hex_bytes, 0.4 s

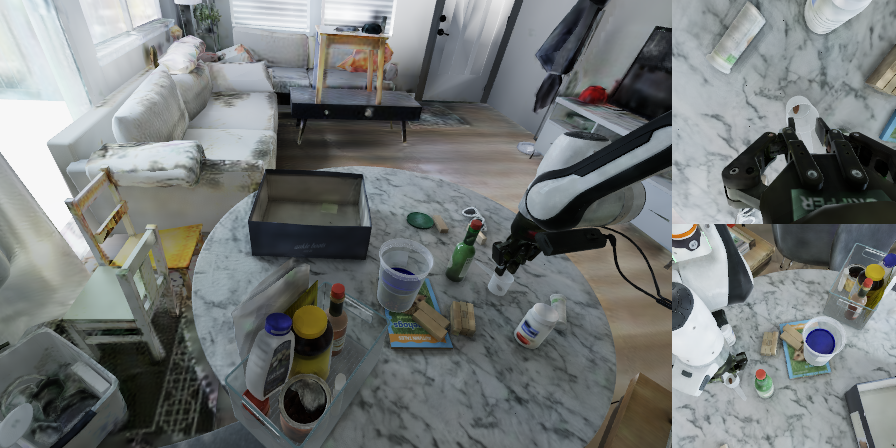R 456 537 556, -1 100 1, -96 -1 -26, 33. Camera 607, 5 61 79, 100 -8 0

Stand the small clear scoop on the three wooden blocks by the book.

8008008007F78057FF3F2
